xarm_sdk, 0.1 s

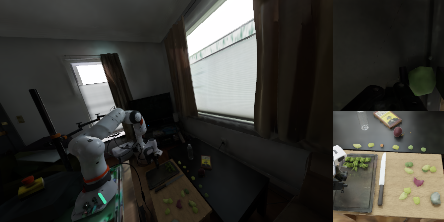R 394 289 65, -3 1 -100, -1 100 1, 30. Camera 255 -620 885, 37 90 -22, 89 -41 -18
arm.set_servo_cartesian([393.9, 288.8, 65.2, 179.2, -1.9, -179.6])
arm.set_gripper_position(301)

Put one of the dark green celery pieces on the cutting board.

arm.set_servo_cartesian([394.3, 285.2, 61.9, 179.4, -2.7, -179.1])
arm.set_gripper_position(2)
